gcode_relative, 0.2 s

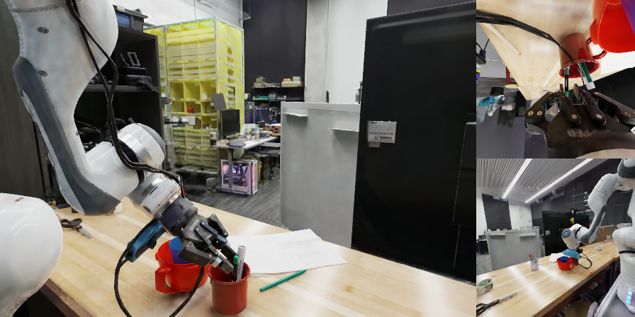R 396 -85 120, 24 -74 -63, 97 23 10, 28. Camera -38 -386 442, 82 53 -21, 54 -84 -1

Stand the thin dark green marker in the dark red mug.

G91 G1 X-1.9 Y3.4 Z8.6 A0.0 B0.0 C0.0 S27.6
